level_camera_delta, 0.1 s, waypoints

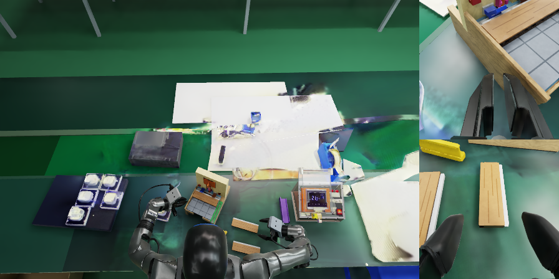R 219 1135 300, -83 50 24, 28 1 96, 61. L -126 1106 419, 74 56 37, 47 -3 -88, 10. Camera 1178, -1 82 57, 100 1 0

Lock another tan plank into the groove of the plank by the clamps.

R501500502500501500501 L496502502502505502499
